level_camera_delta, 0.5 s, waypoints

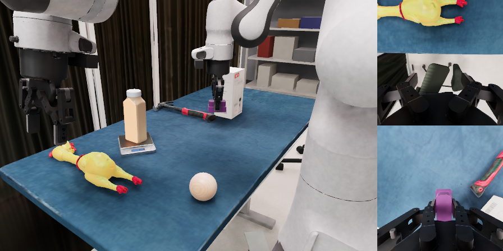R 97 289 889, 0 100 1, -1 -1 100, 28. L -267 211 462, -11 98 -15, 82 0 -57, 85. Camera 390, 0 38 92, 100 0 0

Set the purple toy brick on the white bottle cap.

R417414464499495500472 L500500500500500500501
